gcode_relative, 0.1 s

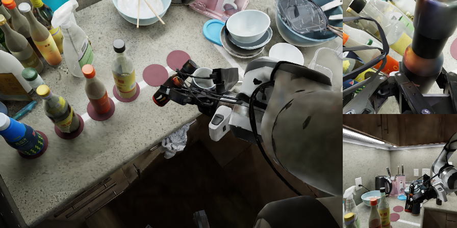R 515 144 163, 50 79 -34, 44 -57 -69, 44. Camera 156 201 853, 37 -8 -92, -4 -100 7

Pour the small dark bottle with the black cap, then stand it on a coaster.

G91 G1 X3.4 Y-2.5 Z4.6 A4.2 B3.1 C-1.1 S4.3
